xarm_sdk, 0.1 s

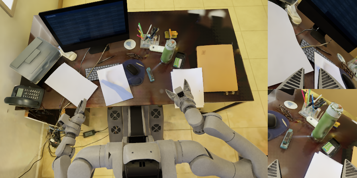R 369 -255 234, 77 3 -64, 34 -87 37, 119. L 330 349 128, 91 -14 -38, 16 -74 66, 27. Camera 31 22 1200, 33 -1 -95, -6 -100 0
right.set_servo_cartesian([369.1, -255.2, 234.1, 150.0, -42.6, 42.5])
right.set_gripper_position(840)
left.set_servo_cartesian([330.2, 348.9, 128.5, 119.9, -40.5, 60.6])
left.set_gripper_position(193)

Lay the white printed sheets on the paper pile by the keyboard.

right.set_gripper_position(839)
left.set_servo_cartesian([321.9, 370.1, 110.4, 116.2, -33.7, 63.3])
left.set_gripper_position(198)
